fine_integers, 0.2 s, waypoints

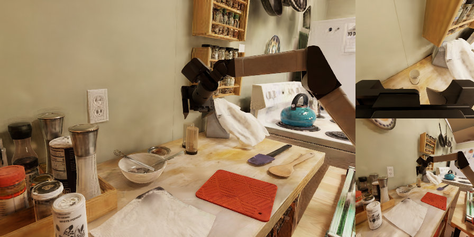R 559 125 151, 70 -47 -53, -57 -82 -2, 67. Camera 59 759 336, 66 -71 -23, -73 -68 3
55923,12525,15074,24163,-7649,13411,6683

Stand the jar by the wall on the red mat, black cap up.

55787,12671,14674,24123,-7659,13300,6660
